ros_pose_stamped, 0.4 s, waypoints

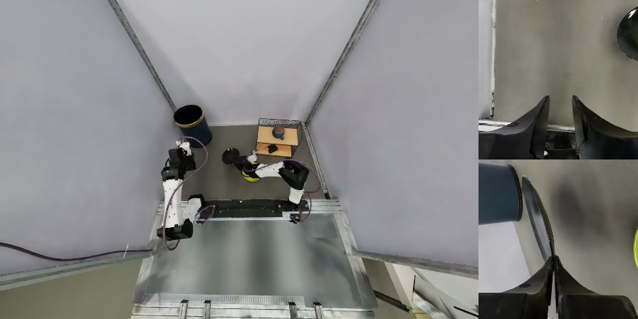R 301 74 95, 77 34 -54, -34 -49 -80, 3. L 209 330 247, 70 7 -71, 9 -100 -1, 32. Camera -171 8 962, 49 4 -87, 0 -100 -4
right_pose: {position: {x: 0.3008, y: 0.0738, z: 0.0953}, orientation: {x: -0.799, y: 0.359, z: -0.325, w: 0.356}}
right_gripper: {position: 0.0033}
left_pose: {position: {x: 0.2085, y: 0.3300, z: 0.2468}, orientation: {x: -0.924, y: -0.039, z: -0.379, w: 0.019}}
left_gripper: {position: 0.0321}

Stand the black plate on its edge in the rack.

right_pose: {position: {x: 0.2934, y: 0.0184, z: 0.1931}, orientation: {x: -0.794, y: 0.319, z: -0.419, w: 0.305}}
right_gripper: {position: 0.0000}
left_pose: {position: {x: 0.2079, y: 0.3302, z: 0.2471}, orientation: {x: -0.923, y: -0.040, z: -0.383, w: 0.014}}
left_gripper: {position: 0.0320}
